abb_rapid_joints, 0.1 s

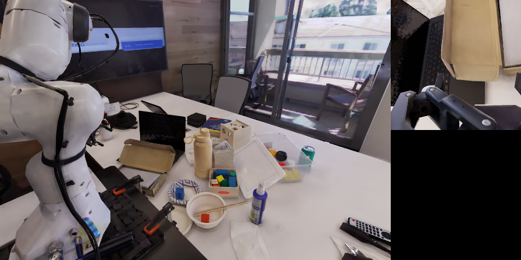R joints 55 42 24 -111 -65 107 15, 461 -264 196, -41 -62 -67, -40 78 -48, 87. Camera -474 22 659, 64 -63 -45, -71 -70 -3
MoveAbsJ [55.4,42.5,23.7,-111.4,-65.1,107.3,14.7], vmax, fine, tool0;
g_MoveTo 87.3;

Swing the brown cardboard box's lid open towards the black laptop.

Stop;
